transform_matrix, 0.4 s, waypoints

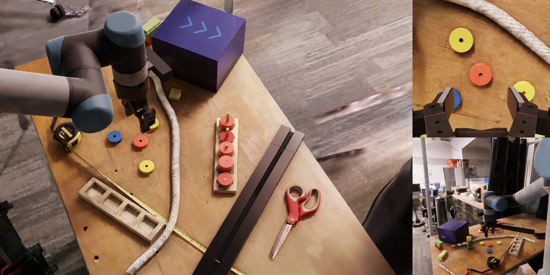R 484 -40 99, -1 0 -100, -1 -100 0, 56. Camera 81 -807 1181, 37 46 -81, 78 -62 0
matrix: 1.000 -0.007 -0.008 0.484 -0.007 -1.000 0.001 -0.040 -0.008 -0.001 -1.000 0.099; gripper: 0.056

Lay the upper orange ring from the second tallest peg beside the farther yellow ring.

done
